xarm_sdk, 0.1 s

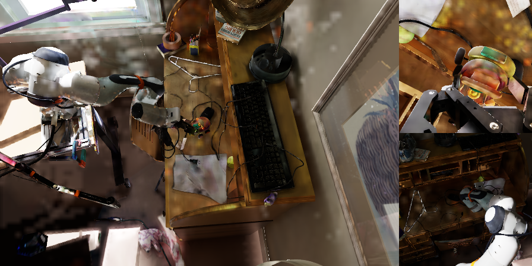R 636 -363 124, 70 -7 -71, -29 88 -37, 71. Camera 497 -978 1320, 12 43 -90, 96 -28 -1
arm.set_servo_cartesian([636.0, -362.7, 124.1, -152.9, 36.6, -144.9])
arm.set_gripper_position(729)

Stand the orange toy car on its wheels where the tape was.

arm.set_servo_cartesian([674.6, -290.9, 129.4, -152.9, 35.7, -144.0])
arm.set_gripper_position(325)
